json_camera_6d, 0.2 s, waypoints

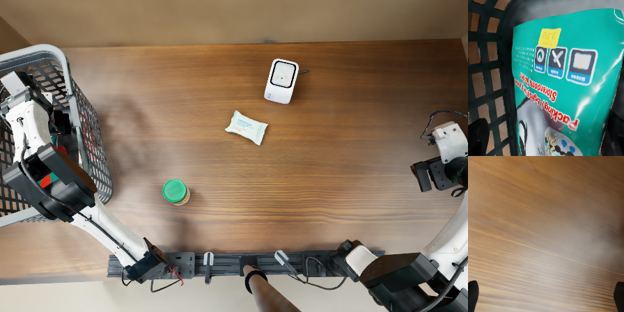R 489 13 707, 14 -18 97, 90 -39 -20, 103. L -564 -69 874, -48 23 84, 85 -11 52, 85. Camera 912, 0 -31 -95
{"right": {"position": [0.489, 0.013, 0.707], "rotation": [-0.414, -0.904, -0.105, 0.900, -0.388, -0.200], "gripper": 0.103}, "left": {"position": [-0.564, -0.069, 0.874], "rotation": [-0.211, -0.967, 0.142, 0.849, -0.109, 0.517], "gripper": 0.085}}

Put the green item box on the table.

{"right": {"position": [0.488, 0.013, 0.707], "rotation": [-0.410, -0.905, -0.109, 0.901, -0.385, -0.198], "gripper": 0.103}, "left": {"position": [-0.575, -0.056, 0.885], "rotation": [-0.225, -0.956, 0.187, 0.838, -0.092, 0.538], "gripper": 0.073}}
